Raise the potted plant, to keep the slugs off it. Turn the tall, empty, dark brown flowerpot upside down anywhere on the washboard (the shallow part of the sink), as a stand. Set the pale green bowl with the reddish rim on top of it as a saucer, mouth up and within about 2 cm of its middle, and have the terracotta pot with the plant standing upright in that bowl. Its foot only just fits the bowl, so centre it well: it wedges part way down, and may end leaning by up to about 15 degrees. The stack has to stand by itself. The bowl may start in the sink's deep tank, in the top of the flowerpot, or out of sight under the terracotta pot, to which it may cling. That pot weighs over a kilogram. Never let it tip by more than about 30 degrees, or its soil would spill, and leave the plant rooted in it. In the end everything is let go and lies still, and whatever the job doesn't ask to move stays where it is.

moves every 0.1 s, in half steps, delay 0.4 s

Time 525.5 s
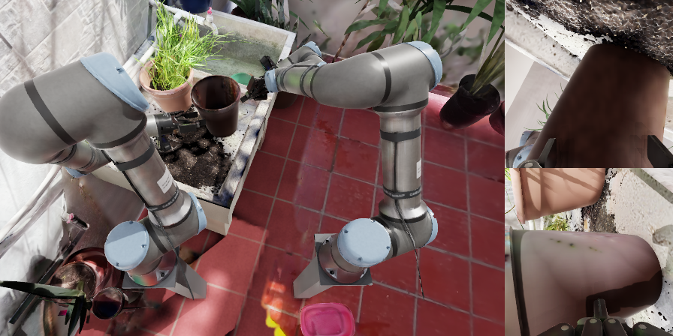C561 R488709438418540460541591508000 L451711418587528542450540577083

R438362498480566411523 L392418474505480530500
R405376492485574416521 L387418475506478532500
R362406483492582428515 L383420478507476535500
R329430478500586439508 L380420479507474535500
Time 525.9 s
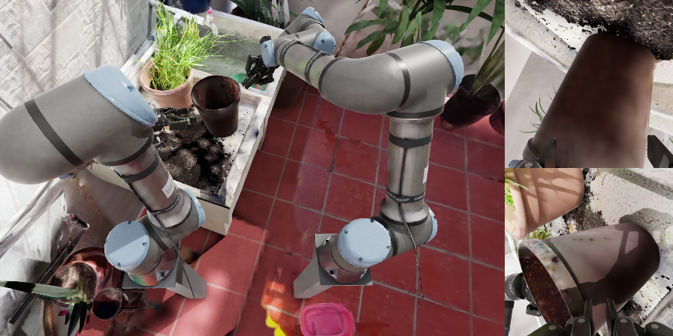C561 R490691440430561463568573492017 L443703416583532546445535575083

R307454473506588449505 L379420478507474535500
R293470470511590456500 L379422478507474535500
R288498479514588464500 L385426479507476535500
R288520488516586470500 L393430481506476532500
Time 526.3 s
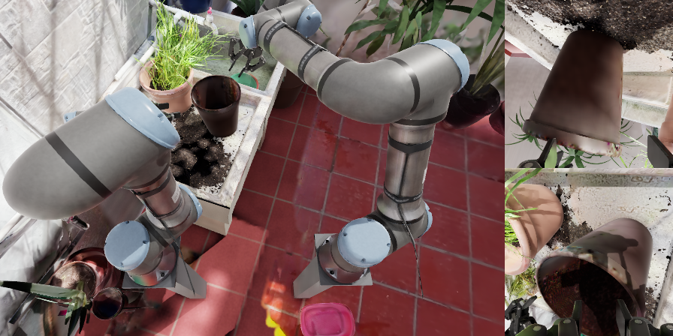C561 R480677439447581475583544465037 L430693413574541554434525571083

R310550501515576476500 L407440484506480528500
R334574512514566482500 L420446486503482524500
R372574517512550490500 L436458489503486520500
R405570519510536494500 L448468491502488514500
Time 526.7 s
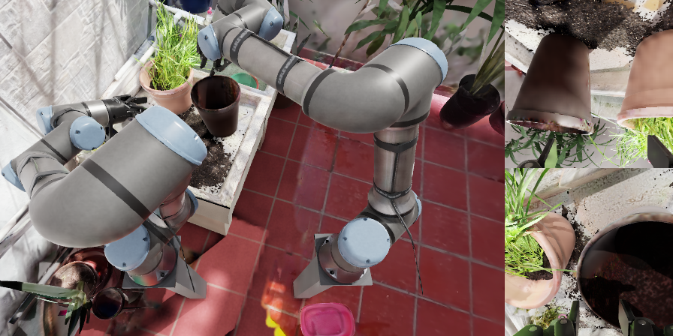C561 R456673436460591495573529438040 L415684410561549562424513564083

R441552515505522498500 L465478493502492510500
R466534509503512499500 L479486496502496505500
R481520506503506499500 L487492498
R490510502 L494496499
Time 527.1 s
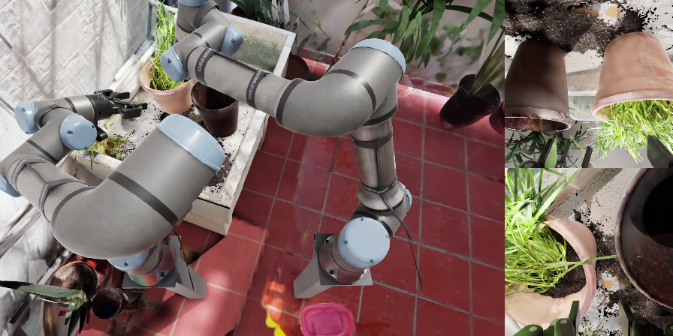C561 R436680437468594511555528421040 L405677409551553568419503558083

R495506502
R497504501
hold
hold
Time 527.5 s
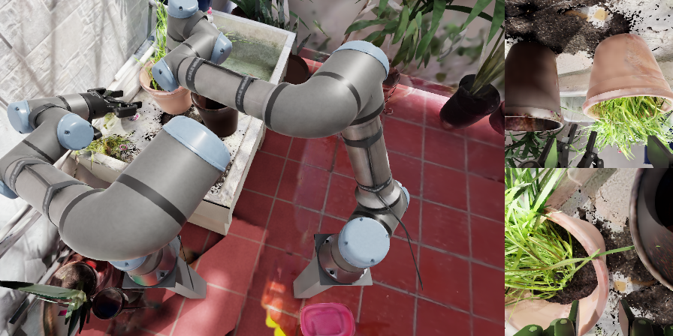C561 R430685438470594515549529418040 L402675408547554569417500556083

hold
hold
hold
R499518502
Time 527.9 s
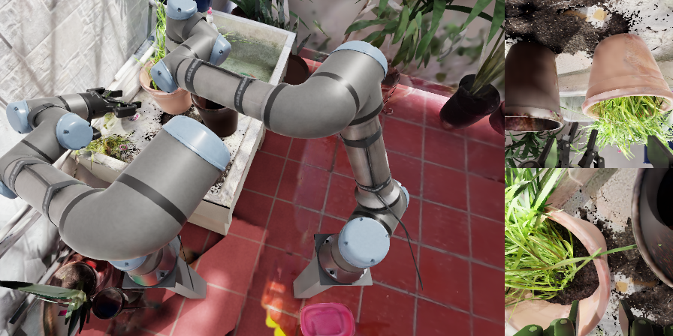C561 R430685438470594516549529418040 L402675408547554569417500556083

R498536504502500501500
R493572510504500500500
R488604514
R483612516
R478612516504500500500
R479594514
R482578513
R486552509
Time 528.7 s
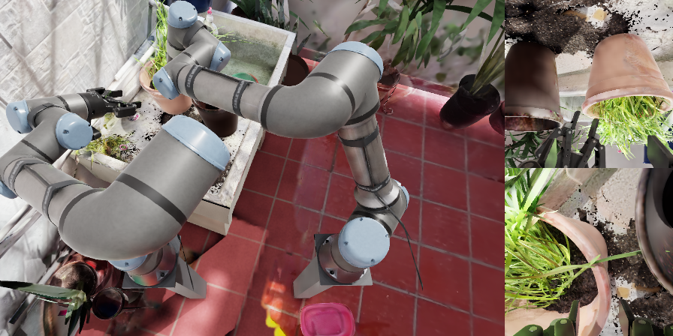C561 R429693439470594517549530418040 L402675408547554569417500556083

R493534505
R498522504500500500460
R499512502500500500460
R502504501500500500460
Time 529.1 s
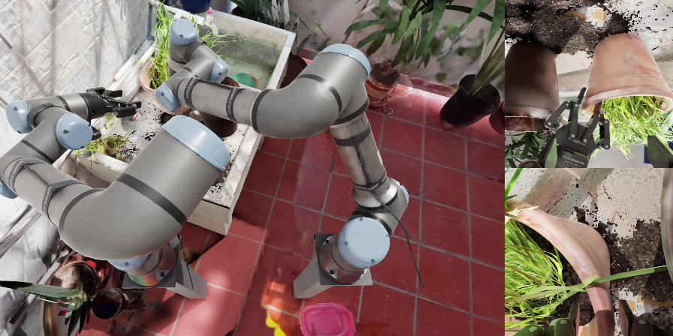C561 R426704441470594518549532419040 L402675408547554569417500556083

R502502501
R502500501500500500469
R502500501500500500484
R502500501500500500487
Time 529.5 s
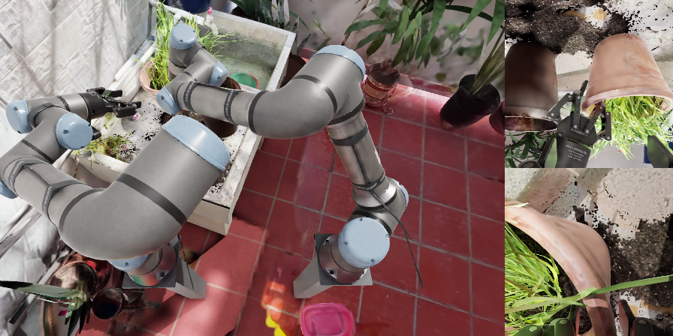C561 R425707442470594519549532419035 L402675408547554569417500556083

R502500501500500500487
R502500501500500500487
hold
hold
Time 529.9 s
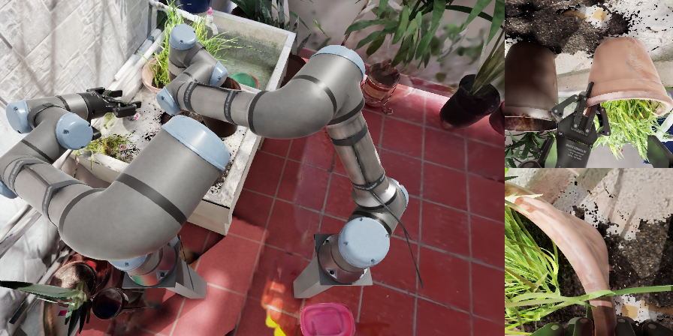C561 R425708442470594519549532419013 L402675408547554569417500556083

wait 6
R502486501
R502472501502500501490
R507444504504500502490
R512416508505500503490
R521384520505500503490
R534362531505500503490
R539358534
R543364535
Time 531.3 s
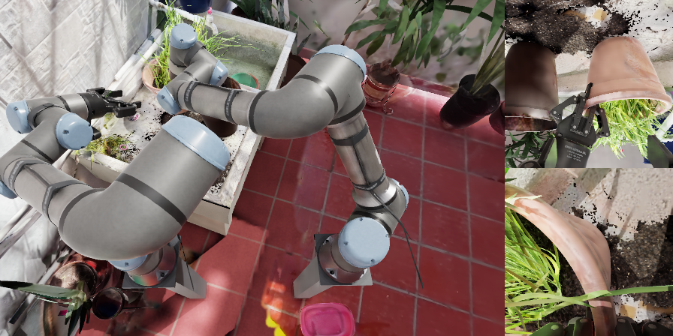C561 R426707442470594518549531419013 L402675408547554569417500556083

R536384530
R530404524
R519432516
R510452512
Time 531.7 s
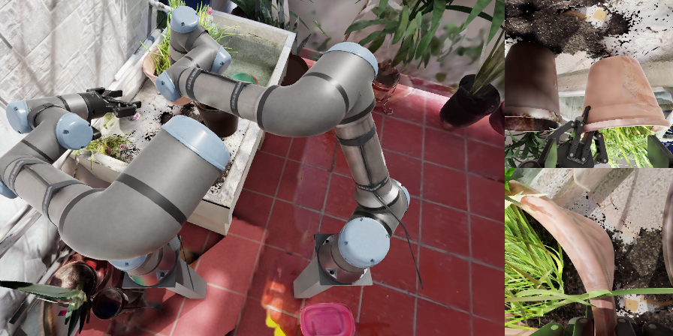C561 R429695444470593519549533419013 L402675408547554569417500556083

R504466506
R500476504
R498480504
R496482503
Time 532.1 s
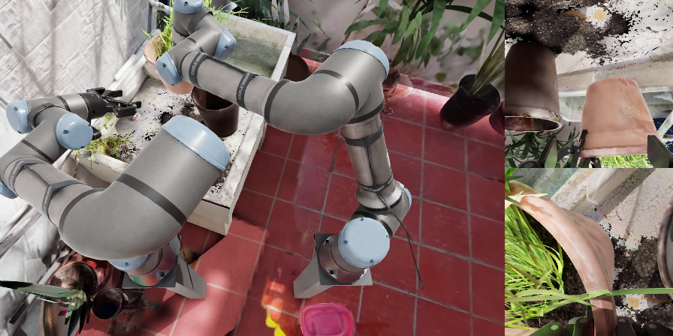C561 R434684447470593520549533419013 L402675408547554569417500556083

R496484503
R497488501
R497492501
hold
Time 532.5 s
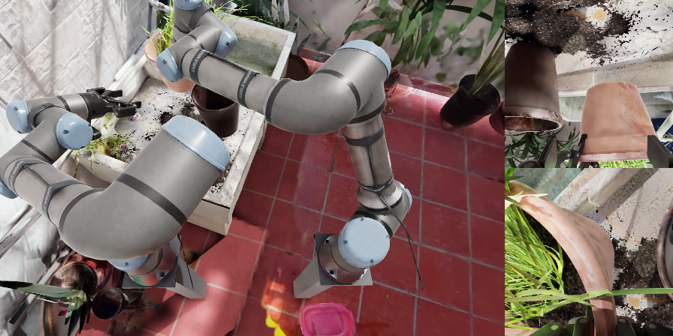C561 R435682448470593520549533419013 L402675408547554569417500556083

hold
hold
hold
R501504498
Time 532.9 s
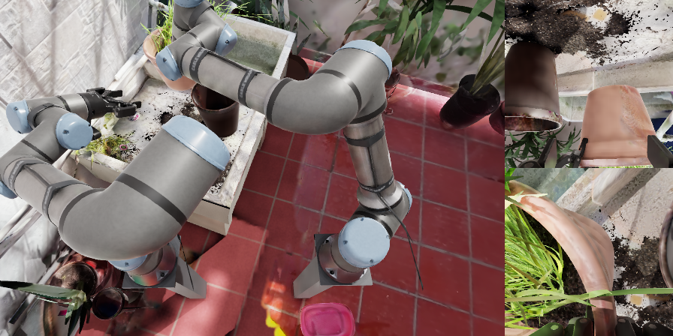C561 R434680448469593521549534420013 L402675408547554569417500556083

R512504504
R524504510
R547502522
R569500533
R597498548
R618496559
R640496570
